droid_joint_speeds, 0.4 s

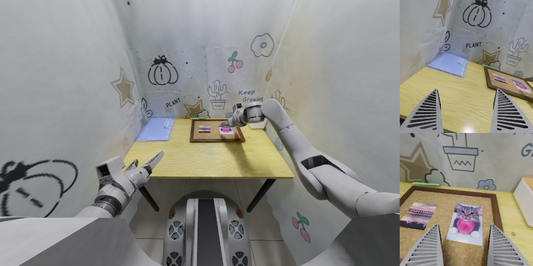R joints -41 -26 -17 -101 68 -69 -43, 565 -184 103, 72 8 -69, 11 -99 0, 104. L joints 141 -17 -10 -168 -16 32 -11, 214 259 172, 93 0 -37, 11 -95 29, 119. Camera -112 23 572, 78 1 -63, 0 -100 -2

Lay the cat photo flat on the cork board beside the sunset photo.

done
